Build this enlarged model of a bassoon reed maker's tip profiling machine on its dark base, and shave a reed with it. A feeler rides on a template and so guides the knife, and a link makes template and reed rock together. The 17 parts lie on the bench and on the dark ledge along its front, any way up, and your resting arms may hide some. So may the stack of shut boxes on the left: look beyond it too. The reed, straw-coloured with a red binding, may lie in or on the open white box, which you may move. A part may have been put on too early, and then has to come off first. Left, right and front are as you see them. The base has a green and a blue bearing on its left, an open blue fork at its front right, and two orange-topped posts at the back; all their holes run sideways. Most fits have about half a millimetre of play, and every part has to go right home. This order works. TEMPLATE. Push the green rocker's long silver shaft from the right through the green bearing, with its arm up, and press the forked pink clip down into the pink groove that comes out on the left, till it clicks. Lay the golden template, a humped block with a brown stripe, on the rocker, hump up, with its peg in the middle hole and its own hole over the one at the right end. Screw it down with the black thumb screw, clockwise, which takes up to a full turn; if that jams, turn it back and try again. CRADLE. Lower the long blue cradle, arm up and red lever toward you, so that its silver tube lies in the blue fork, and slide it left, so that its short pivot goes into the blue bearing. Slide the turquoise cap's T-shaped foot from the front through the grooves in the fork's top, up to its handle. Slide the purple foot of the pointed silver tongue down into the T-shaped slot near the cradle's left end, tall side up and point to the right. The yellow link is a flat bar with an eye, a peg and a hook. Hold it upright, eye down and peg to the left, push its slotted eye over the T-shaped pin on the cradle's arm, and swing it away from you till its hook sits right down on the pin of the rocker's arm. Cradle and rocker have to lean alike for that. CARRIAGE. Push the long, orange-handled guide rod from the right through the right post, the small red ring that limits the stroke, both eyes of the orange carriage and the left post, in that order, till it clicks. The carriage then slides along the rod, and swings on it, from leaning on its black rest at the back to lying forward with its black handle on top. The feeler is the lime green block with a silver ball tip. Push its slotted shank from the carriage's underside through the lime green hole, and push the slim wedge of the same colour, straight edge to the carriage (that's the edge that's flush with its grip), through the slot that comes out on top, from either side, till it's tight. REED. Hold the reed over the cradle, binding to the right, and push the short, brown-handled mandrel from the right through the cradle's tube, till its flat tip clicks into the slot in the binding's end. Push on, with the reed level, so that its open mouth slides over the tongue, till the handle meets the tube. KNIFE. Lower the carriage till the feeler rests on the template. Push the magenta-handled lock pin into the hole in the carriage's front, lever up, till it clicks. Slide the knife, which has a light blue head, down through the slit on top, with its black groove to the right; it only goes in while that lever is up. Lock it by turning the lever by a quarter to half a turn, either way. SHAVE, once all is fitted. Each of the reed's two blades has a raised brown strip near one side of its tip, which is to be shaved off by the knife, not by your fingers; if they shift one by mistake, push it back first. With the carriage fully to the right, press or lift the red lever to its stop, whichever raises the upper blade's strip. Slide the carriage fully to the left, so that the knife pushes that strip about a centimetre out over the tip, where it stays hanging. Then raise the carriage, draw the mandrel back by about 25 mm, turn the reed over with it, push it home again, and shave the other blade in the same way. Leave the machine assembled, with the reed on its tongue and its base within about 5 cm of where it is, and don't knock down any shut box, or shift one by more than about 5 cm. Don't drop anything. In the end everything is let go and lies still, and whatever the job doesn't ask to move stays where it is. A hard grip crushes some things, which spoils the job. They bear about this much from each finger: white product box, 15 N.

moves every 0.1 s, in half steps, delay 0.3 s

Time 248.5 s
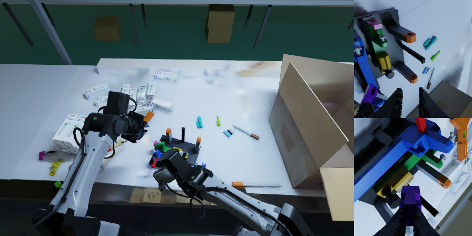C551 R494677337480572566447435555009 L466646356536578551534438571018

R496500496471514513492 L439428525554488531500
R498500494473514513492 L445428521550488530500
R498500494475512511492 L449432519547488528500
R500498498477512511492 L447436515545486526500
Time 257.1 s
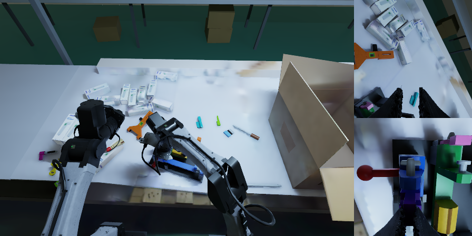C551 R482685348483597516532490594009 L444627360504549587554426539018

R500494500
R500494500
R500496500
R500498502
R500498502502502502492
R500502502
R500504500
R500502500
R500500500
hold
R500494500
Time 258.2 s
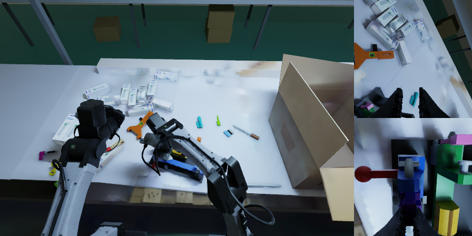C551 R482687348483597516533490594009 L444627360504549587554426539018

R500492500
R500492498
R500492498
R500492500
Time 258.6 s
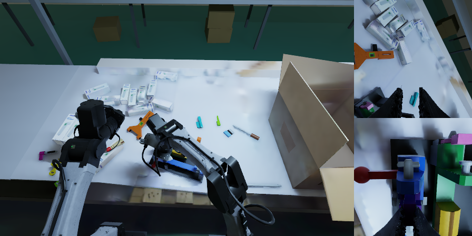C551 R482688348483597516533490594009 L444627360504549587554426539018

R500496500
hold
hold
R500508500
R502516502
